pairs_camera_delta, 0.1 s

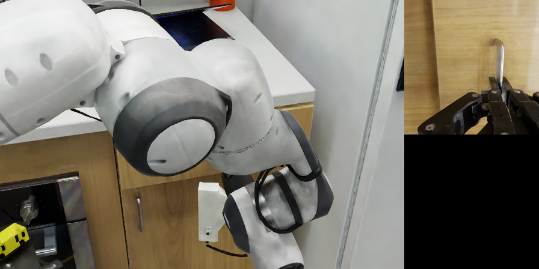R 45 43 1088, -28 -55 79, 0 -82 -58, 9. Camera 735, 0 -83 -56

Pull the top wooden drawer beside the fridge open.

position x=-3 y=-12 z=+20 rotation rx=-1.3 ry=+1.0 rz=+1.2 grip=-9
